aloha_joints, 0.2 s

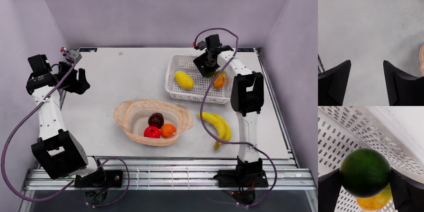R joints 11 133 116 -41 2 -23, 546 -218 71, 52 6 -85, 49 -84 24, 74. L joints 26 77 74 -45 38 35, 340 369 240, 74 -34 -59, -41 -91 0, 59. Camera -204 30 933, 52 2 -85, 0 -100 -2
[0.449, 1.349, 1.295, -0.790, 0.672, 0.603, 0.70, 0.192, 2.324, 2.021, -0.717, 0.030, -0.393, 0.88]

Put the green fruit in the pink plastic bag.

[0.449, 1.349, 1.295, -0.790, 0.672, 0.603, 0.70, 0.235, 2.275, 2.178, -0.952, 0.010, -0.397, 0.56]
